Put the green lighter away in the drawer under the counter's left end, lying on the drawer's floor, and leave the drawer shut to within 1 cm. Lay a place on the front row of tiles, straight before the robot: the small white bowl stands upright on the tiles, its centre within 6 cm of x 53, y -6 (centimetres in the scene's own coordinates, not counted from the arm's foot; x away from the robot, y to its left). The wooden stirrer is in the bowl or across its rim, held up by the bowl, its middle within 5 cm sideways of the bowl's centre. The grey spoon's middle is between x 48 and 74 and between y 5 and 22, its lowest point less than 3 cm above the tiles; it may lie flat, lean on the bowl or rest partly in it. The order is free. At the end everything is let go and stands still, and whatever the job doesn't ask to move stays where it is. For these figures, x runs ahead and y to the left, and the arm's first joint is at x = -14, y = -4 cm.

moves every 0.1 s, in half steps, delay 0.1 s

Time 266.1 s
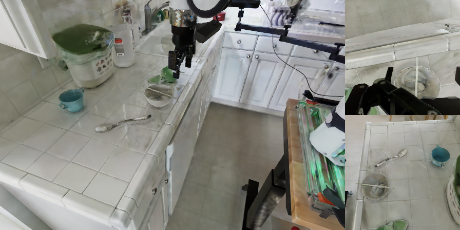C542 R513589410501600500448500414088e614473370

hold
hold
hold
hold
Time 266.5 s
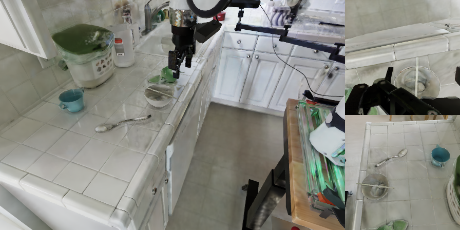C542 R513589410501600500448500414088e614473370

done
